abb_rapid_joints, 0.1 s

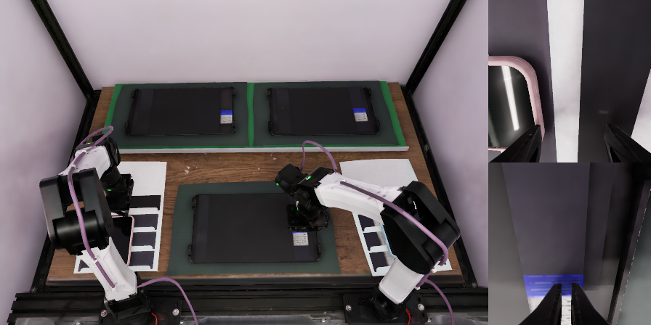R joints 41 98 58 -51 0 41, 209 -123 23, -1 -1 -100, -1 -100 1, 6. L joints 15 105 67 -57 0 -77, 287 383 26, -8 -1 -100, 100 3 -8, 44. Camera -161 38 953, 54 0 -84, -2 -100 -1
T_ROB_R: MoveAbsJ [40.8,97.7,57.8,-51.2,-0.4,41.2], vmax, fine, tool0;
T_ROB_R: g_MoveTo 6.1;
T_ROB_L: MoveAbsJ [14.7,105.2,66.9,-56.6,0.2,-76.6], vmax, fine, tool0;
T_ROB_L: g_MoveTo 44.3;

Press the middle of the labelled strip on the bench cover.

T_ROB_R: MoveAbsJ [41.0,96.2,60.7,-55.0,-0.4,41.1], vmax, fine, tool0;
T_ROB_R: g_MoveTo 5.8;
T_ROB_L: MoveAbsJ [14.8,104.2,70.0,-57.1,0.6,-75.5], vmax, fine, tool0;
T_ROB_L: g_MoveTo 42.8;
